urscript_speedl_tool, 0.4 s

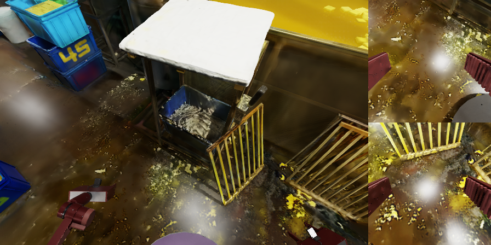R 559 1006 62, -22 81 55, 92 -3 40, 92. L -405 912 246, 0 87 50, 100 0 -1, 92. Base. Head 0 55. Camera 1131, 0 82 57, 100 0 0

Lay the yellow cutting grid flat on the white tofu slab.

speedl(in_tool([0.000, 0.000, 0.000, 0.00, 0.00, 0.00]), a=5) # right
rq_move(0) # right
speedl(in_tool([0.000, 0.000, 0.000, 0.00, 0.00, 0.00]), a=5) # left
rq_move(0) # left
set_base([0.048, -0.002, 0.095])
set_head([0.00, 0.00])
